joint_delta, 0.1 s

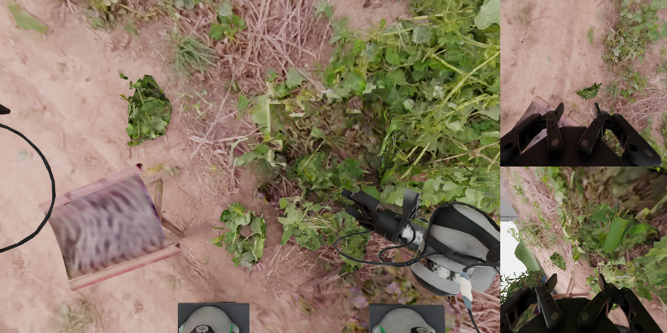R joints 5 4 8 -157 120 141 -49, 409 -106 219, 40 66 -64, -61 -33 -72, 89. L joints 13 4 17 -99 -5 118 -24, 576 617 555, 28 9 -96, 80 -57 18, 70. Camera 487 145 1055, 3 3 -100, -1 -100 -3

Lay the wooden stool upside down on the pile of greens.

R505494503489513471425501 L514585507575470499468501
